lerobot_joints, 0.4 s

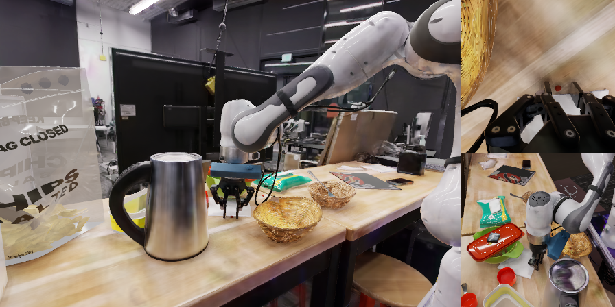R joints -23 7 44 -125 -7 131 66, 513 195 13, 0 1 -100, 65 76 1, 34. Camera -21 618 323, 78 -60 -17, -61 -79 4
{"j1.pos": -23.1, "j2.pos": 6.9, "j3.pos": 44.5, "j4.pos": -125.1, "j5.pos": -6.6, "j6.pos": 131.3, "j7.pos": 65.5, "grip.pos": 38}

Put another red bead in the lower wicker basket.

{"j1.pos": -23.2, "j2.pos": 6.5, "j3.pos": 44.4, "j4.pos": -125.6, "j5.pos": -6.7, "j6.pos": 131.4, "j7.pos": 65.6, "grip.pos": 38}
